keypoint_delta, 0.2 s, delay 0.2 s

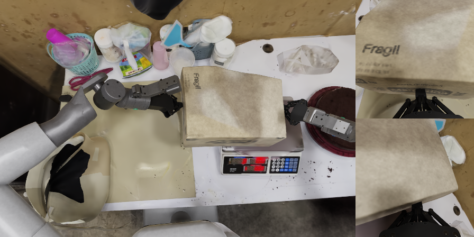R 355 715 276, -66 50 56, 32 -49 81, 0. L 9 707 276, 75 64 14, 19 -2 -98, 0. Camera 975, 0 95 31, 100 0 0

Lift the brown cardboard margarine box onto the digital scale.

R501488497490490497489489496 L553487490509488490511488491
